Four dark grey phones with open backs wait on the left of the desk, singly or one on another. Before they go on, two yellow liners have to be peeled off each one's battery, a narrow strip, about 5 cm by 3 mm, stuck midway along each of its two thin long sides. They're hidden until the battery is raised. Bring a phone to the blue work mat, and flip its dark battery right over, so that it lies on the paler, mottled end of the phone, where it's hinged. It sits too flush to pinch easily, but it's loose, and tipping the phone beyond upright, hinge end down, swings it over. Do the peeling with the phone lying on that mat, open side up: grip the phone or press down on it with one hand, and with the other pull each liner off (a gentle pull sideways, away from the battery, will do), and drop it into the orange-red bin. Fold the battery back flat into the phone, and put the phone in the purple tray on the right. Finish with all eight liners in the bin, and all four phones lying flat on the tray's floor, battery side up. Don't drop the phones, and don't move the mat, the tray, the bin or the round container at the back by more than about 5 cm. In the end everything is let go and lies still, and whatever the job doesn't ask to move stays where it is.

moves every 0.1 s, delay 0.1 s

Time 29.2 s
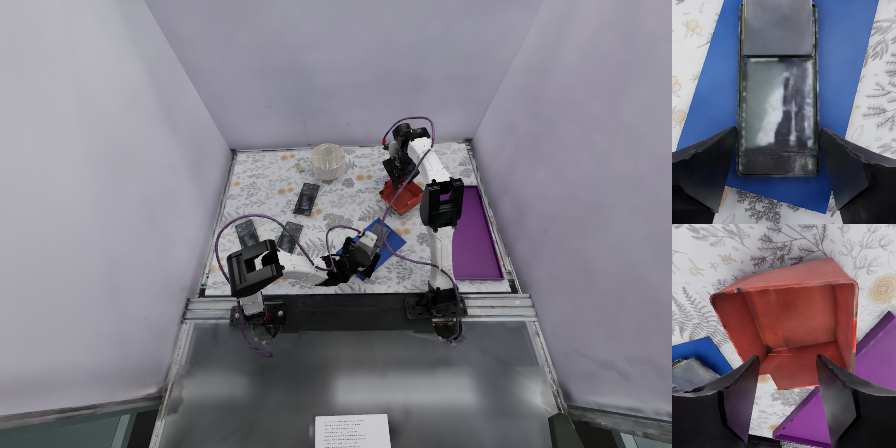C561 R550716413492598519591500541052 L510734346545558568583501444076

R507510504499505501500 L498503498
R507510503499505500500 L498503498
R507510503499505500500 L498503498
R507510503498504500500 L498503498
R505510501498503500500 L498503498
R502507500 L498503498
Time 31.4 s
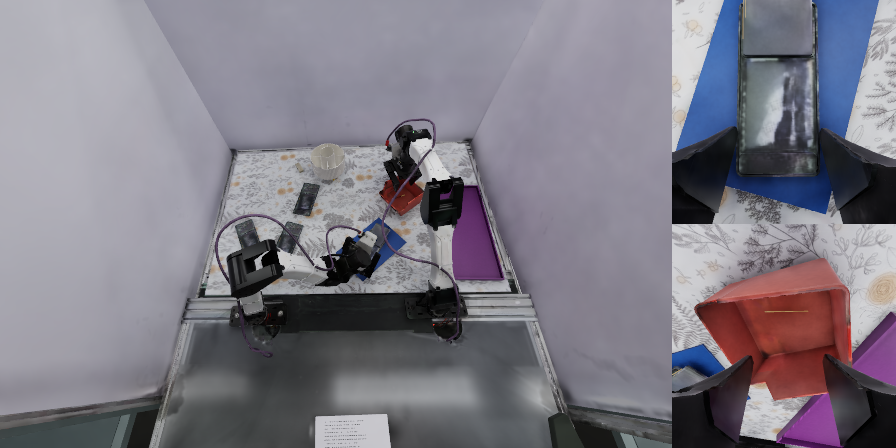C561 R552719414492598517593501537064 L510734346545558568583501444076

R500498500 L498503498
R500498500 L498503498
R500498500 L498503498
R500498501 L498503498
R500498501 L498503498
R500498501 L498503498
R499498501 L498503498
L498503498
L498503498
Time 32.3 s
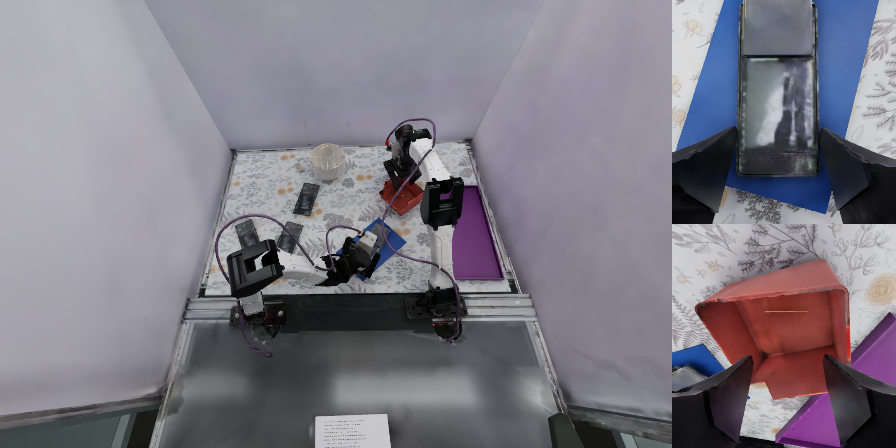C561 R552719414492598518593501537064 L510734346545558568583501444076

L498503498
L498503498
L498503498
L498503498
R500497500 L498503498
R500494500 L498503498
R499487499 L498503498
R498482497 L498503498
R489481487498494499500 L498503499
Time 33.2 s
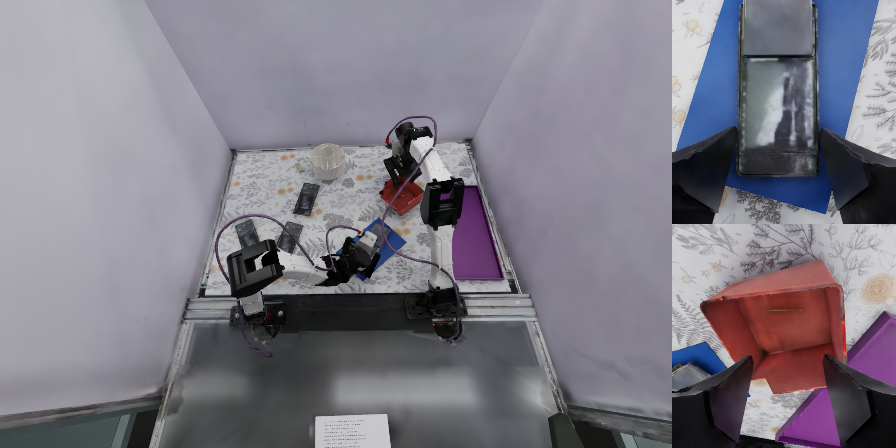C561 R552716415492598520593500537064 L510734346545558568583501444076

R479483476497490498500 L498503499
R462491459495481497500 L498503498
R449494448496475497500 L498503498
R443505442496472496506 L498503498
R442515446498472497506 L498503498
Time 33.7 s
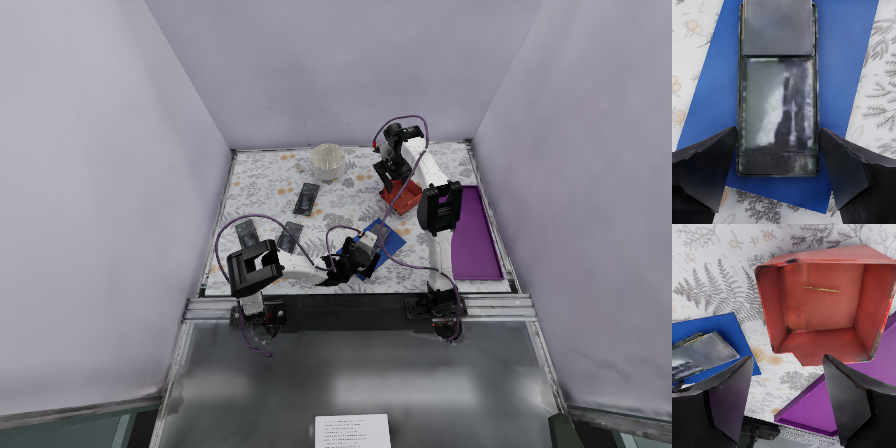C561 R540709403491598515584500554064 L510734346545558568583501444076

R445530453499475497500 L498503498
R447542458499477497500 L498503498
R454547466500482498500 L498503498
R460547472501485498500 L498503498
R473543483503491499500 L498503498
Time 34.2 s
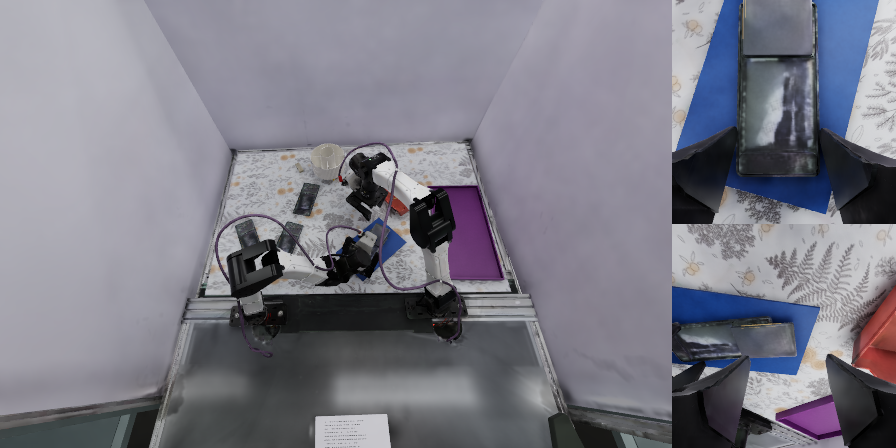C561 R518719381490599506562501578069 L510734346545558568583501444076

R483540491504495500500 L498503498
R494535496504498500500 L498503498
R500531498503500500500 L498503498
R503523499 L498503498
R506517499 L498503498
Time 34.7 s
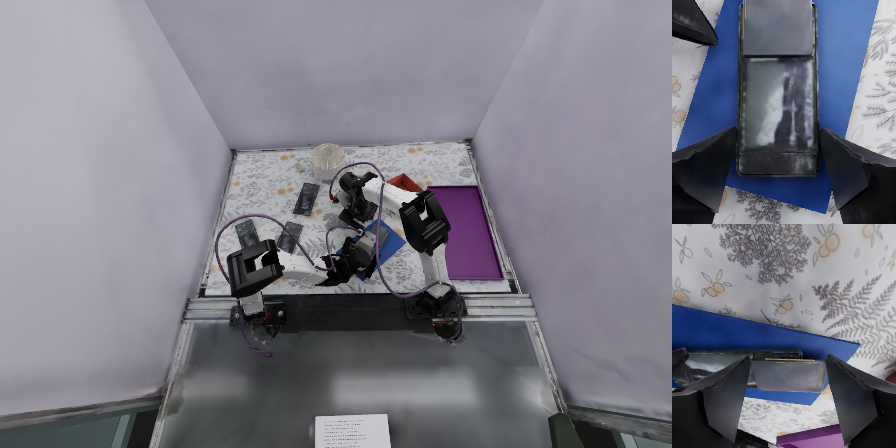C561 R512731376490599506556501583069 L510734346545558568583501444076

R506512499 L499503498
R505508498 L499503498
R504506499 L499503498
R504507498 L498503498
R506508498 L498503498
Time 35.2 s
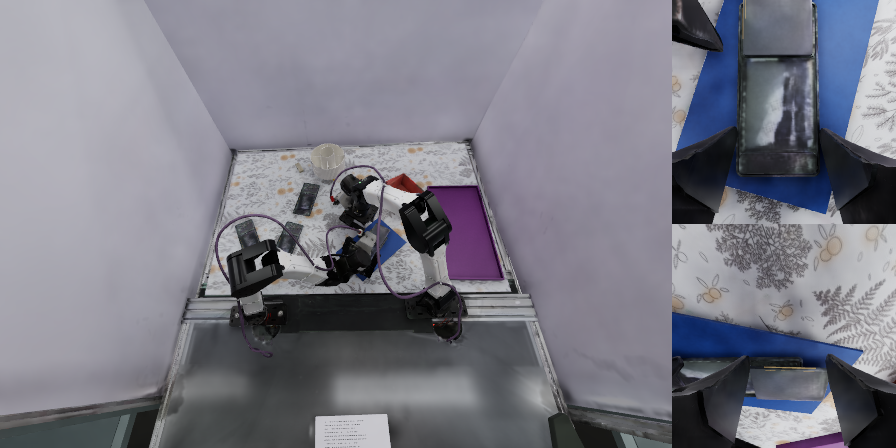C561 R512733376488599508556500583069 L510734346545558568583501444076

R506508497 L498503498
R505506498 L498503498
R503503499 L498503498
L499503497
L499503497
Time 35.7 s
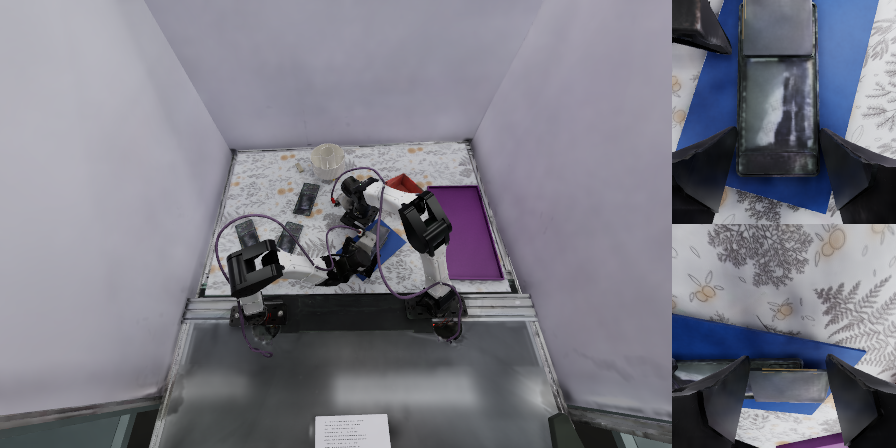C561 R513735375490599508556499583069 L510734346545558568583501444076

L498503498
L498503499
L498503499
L498503498
L498503497
R501500499 L498503498
R502501499 L498503498
R504501498 L498503498
R506501497 L498503498
R506501497 L498503498
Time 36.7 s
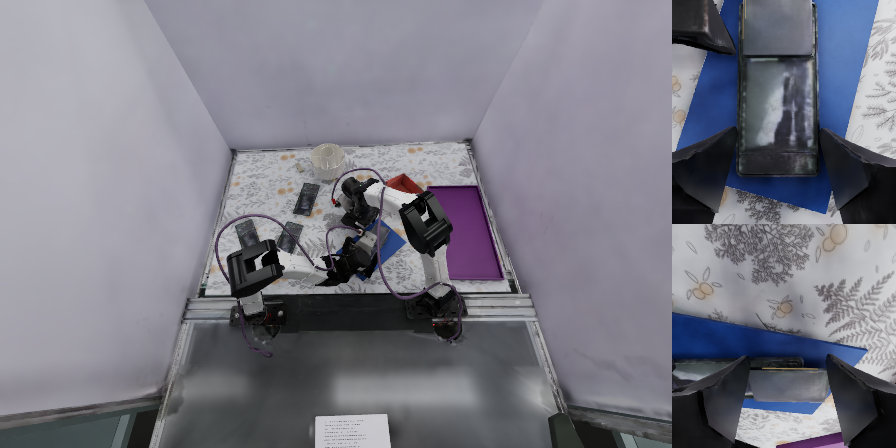C561 R514735375490599508556499583069 L510734346545558568583501444076

R507501498 L498503498
R505500500 L498503498
R505501501 L498503498
R504501502 L498503498
R503501502 L498503498
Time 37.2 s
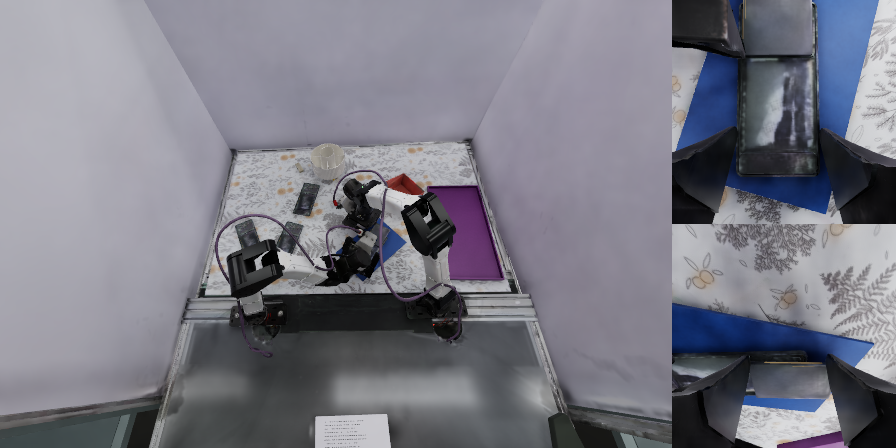C561 R515735373490599508556499583069 L510734346545558568583501444076

R504501502 L498503498
R504501502 L498503498
R503501502 L498503498
R503501501 L498503498
R502501500 L498503498
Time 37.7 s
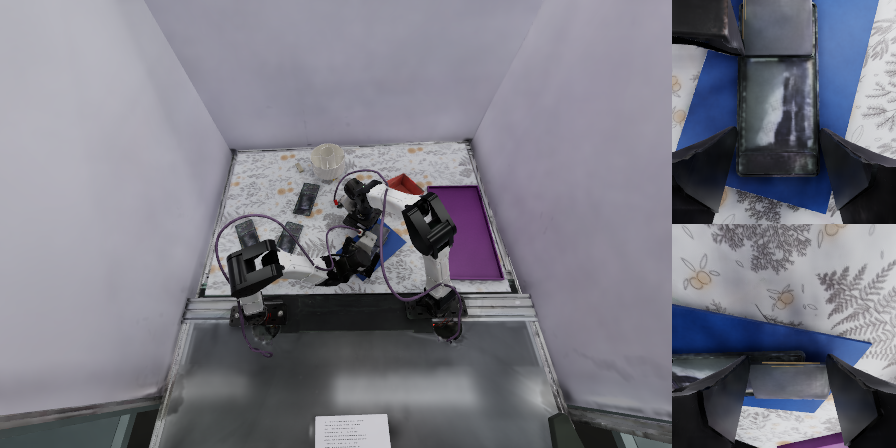C561 R516735374489599508556499583069 L510734346545558568583501444076

R502501500 L498503498
L498503498
L498503498
L498503498
L499503498
L499503497
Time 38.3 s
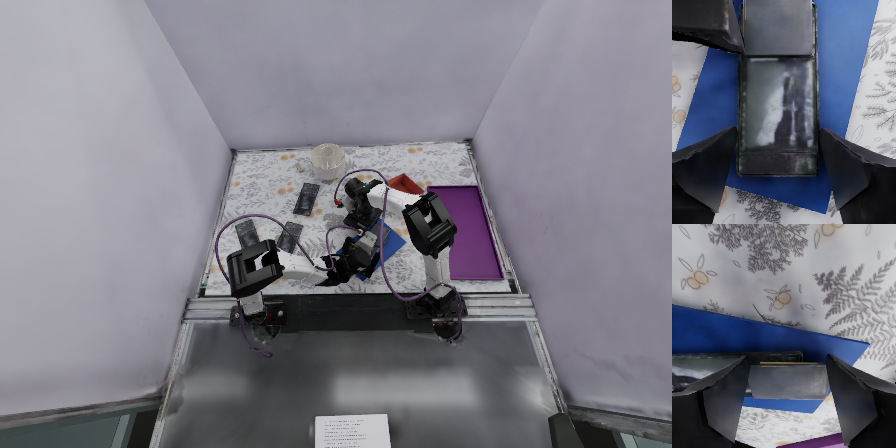C561 R516735374489599508556499583069 L510734346545558568583501444076

L499503498
R501501500500501500500 L498503498
L498503499
L498503498
L498503498
L498503498
L498503498
L498503498
L498503498
L499503498
L499503497
L499503497
L498503498
L498503499
L498503499
L498503498
L498503498
R501500499499501500490 L498503498
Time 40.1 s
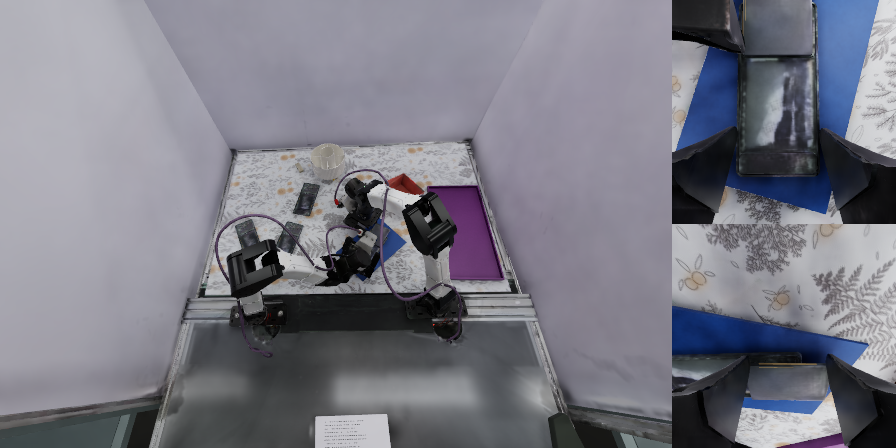C561 R516735374489599509556499583069 L510734346545558568583501444076

R502500499499501500490 L498503498
R502500498499501500485 L498503498
R500500495498500500492 L499503497
R501500495499499499494 L498503498
R502500496 L498503498
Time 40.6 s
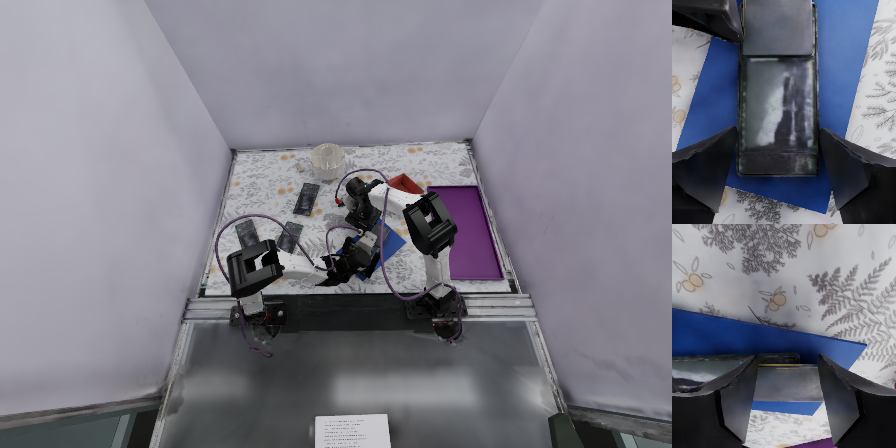C561 R516735375488599509557499582054 L510733346545558568583501444076

R502500496499499499493 L498503498
R502500497499499498493 L498503498
R502500497499499498495 L498503498
R502500497 L498503498
R502500497 L498503498
